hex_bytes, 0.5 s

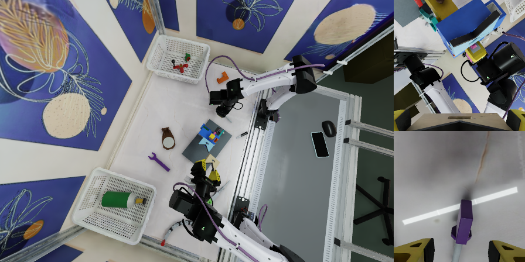R 153 790 305, 0 100 1, 61 -1 79, 36. L 46 612 -5, 26 45 85, -65 -57 50, 67. Camera 847, -1 97 23, 100 1 0

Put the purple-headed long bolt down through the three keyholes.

7D38188B27FA7F9964AC9800800800800800800B8B
